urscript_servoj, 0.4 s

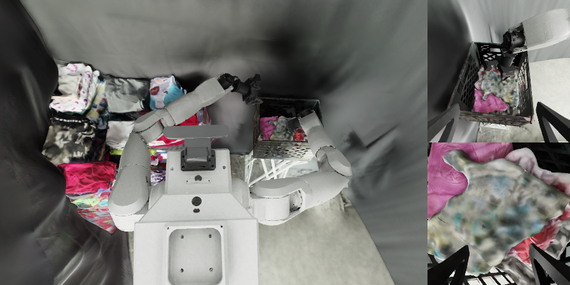R joints -35 -59 53 61 -36 -44 34, 608 -566 197, 24 10 -97, 38 -93 0, 69. L joints 64 9 -71 -72 42 30 39, 617 -307 520, -1 -86 -50, -100 1 0, 89. Camera -185 -30 1525, 47 -2 -88, -4 -100 0
servoj([-0.6181, -1.0221, 0.9294, 1.0611, -0.6330, -0.7703, 0.6017]) # right
rq_move(61) # right
servoj([1.1190, 0.1587, -1.2340, -1.2603, 0.7339, 0.5243, 0.6720]) # left
rq_move(2) # left

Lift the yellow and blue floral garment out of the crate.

servoj([-0.6136, -1.0000, 0.9288, 1.0370, -0.6317, -0.7564, 0.5922]) # right
rq_move(58) # right
servoj([1.1190, 0.1587, -1.2340, -1.2603, 0.7339, 0.5238, 0.6730]) # left
